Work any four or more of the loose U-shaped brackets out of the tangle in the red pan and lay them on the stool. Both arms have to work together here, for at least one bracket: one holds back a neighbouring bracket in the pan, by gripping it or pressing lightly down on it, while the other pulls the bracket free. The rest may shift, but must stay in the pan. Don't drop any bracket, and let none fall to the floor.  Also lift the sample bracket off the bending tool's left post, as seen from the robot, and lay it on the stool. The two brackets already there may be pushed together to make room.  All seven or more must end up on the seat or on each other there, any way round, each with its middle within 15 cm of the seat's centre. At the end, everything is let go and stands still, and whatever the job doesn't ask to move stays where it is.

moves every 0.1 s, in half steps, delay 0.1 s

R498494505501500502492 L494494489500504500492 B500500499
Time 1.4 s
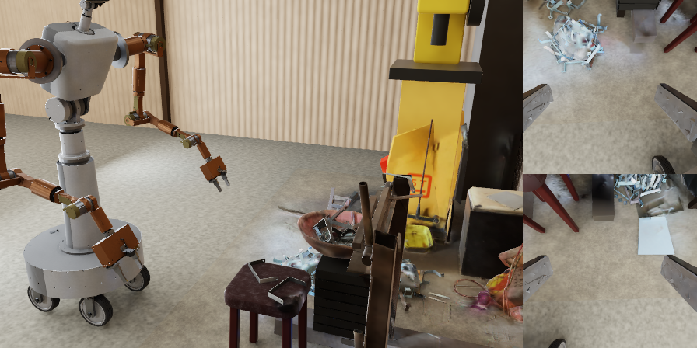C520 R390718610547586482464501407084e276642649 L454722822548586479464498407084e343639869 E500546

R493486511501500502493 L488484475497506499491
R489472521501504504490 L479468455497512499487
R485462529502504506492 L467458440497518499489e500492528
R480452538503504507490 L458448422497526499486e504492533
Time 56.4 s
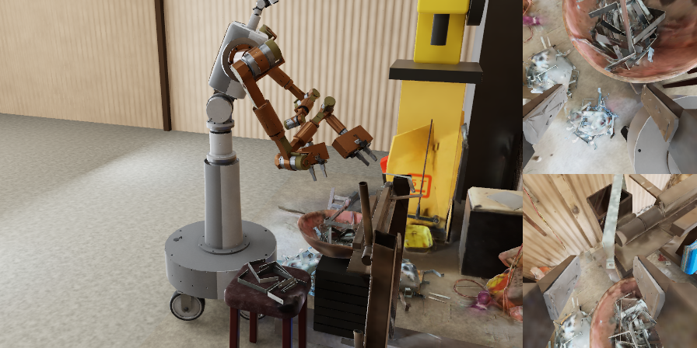C520 R614648709561556445424523439039e525638685 L570690773530589466424501435060e567613879 E500560

hold
R504502496
R508506492
R512510486502502498500
R516512482
R514512484e514500480
R514512486502502500500e516500480
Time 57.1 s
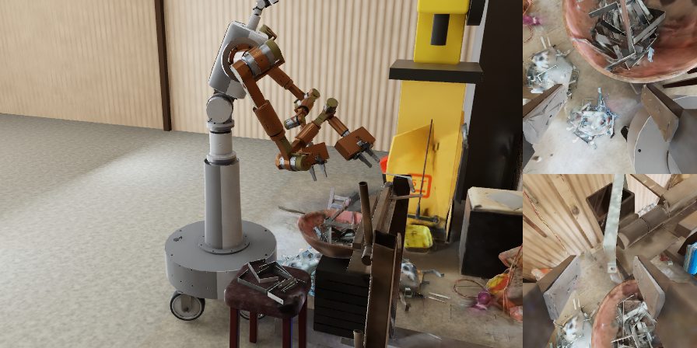C520 R616649707562557445424524440039e525638684 L570690773530589466424501435060e567613879 E500560

R516512482
R514510484
R514512484502500500500
R518514482502502498500
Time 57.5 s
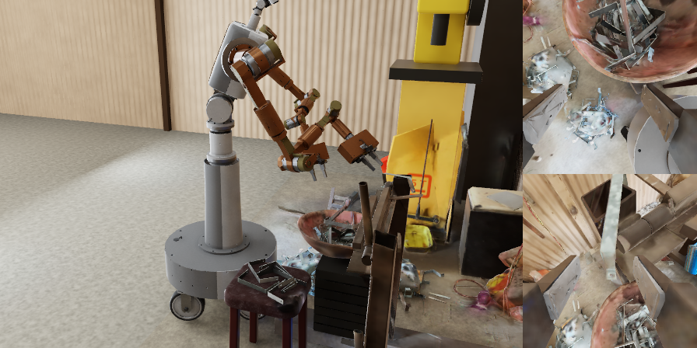C520 R619652704561557445424525440039e528638680 L570690773530589466424501435060e567613879 E500560

R516510484
R514512486
R516514482502502500500
R512512484
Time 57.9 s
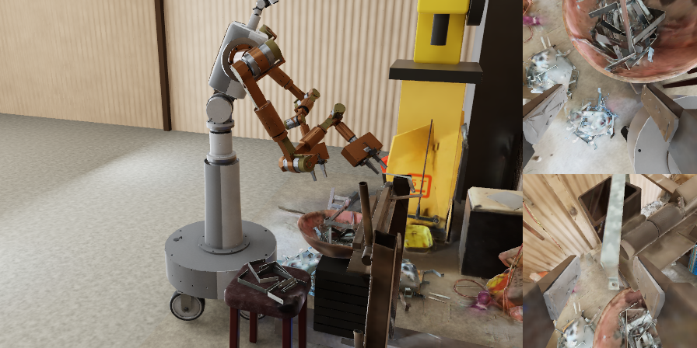C520 R623654701561557445423526442039e529638678 L570690773530589466424501435060e567613879 E500560

R510508488
R510508490
R506504494502500500460
R502502498502500500460
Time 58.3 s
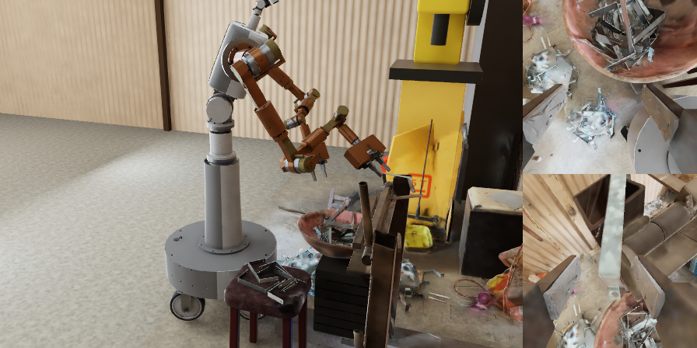C520 R625656698561558445423526442030e529638677 L570690773530589466424501435060e567613879 E500560

R500502500500500500480
R500500500500500500483
R500500498500500500483
R500502500500500500483
R500484500
R498468500
